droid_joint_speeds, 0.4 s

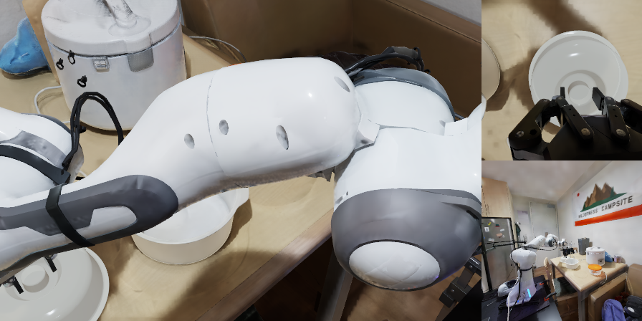R joints 36 64 -3 -50 1 113 34, 650 448 63, 0 -2 -100, 1 100 -2, 51. Camera 121 508 758, 51 -47 -72, -68 -73 0

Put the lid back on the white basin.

[0.00, 0.00, 0.00, -0.01, 0.00, 0.01, 0.00, 0.41]
